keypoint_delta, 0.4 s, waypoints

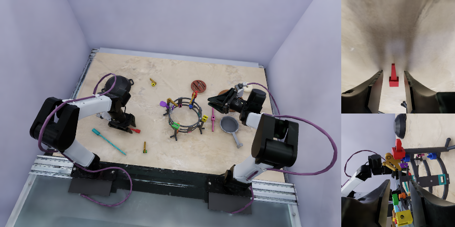R 210 716 453, -77 21 60, 23 97 -5, 31. L -184 851 365, 6 100 -2, 33 0 94, 34. Camera 864, 2 88 47, 100 -2 0

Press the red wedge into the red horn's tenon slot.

R500500500499495500501504500 L501501500502500504499501496
